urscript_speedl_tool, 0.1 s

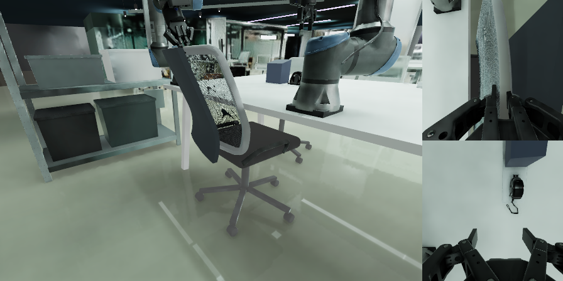R 510 -113 1250, 3 100 -4, 81 0 59, 77. L -103 -16 916, 32 92 -23, -81 14 -56, 16. Camera 192, -1 39 92, 100 2 0

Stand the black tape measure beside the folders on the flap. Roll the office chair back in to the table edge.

speedl(in_tool([0.000, 0.000, 0.000, 0.00, 0.00, 0.00]), a=5) # right
rq_move(32) # right
speedl(in_tool([0.000, 0.000, 0.000, 0.00, 0.00, 0.00]), a=5) # left
rq_move(90) # left
